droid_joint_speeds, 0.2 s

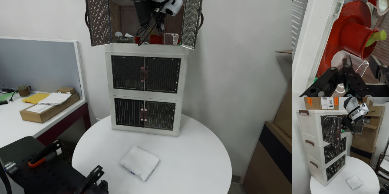R joints 18 14 -22 -105 70 152 -10, 768 -5 649, 73 33 -59, 38 52 76, 36. Camera 24 -371 624, 79 47 -40, 51 -86 2

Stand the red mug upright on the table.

[-0.12, 0.38, 0.10, 0.43, 0.19, -0.14, -0.12, 0.58]
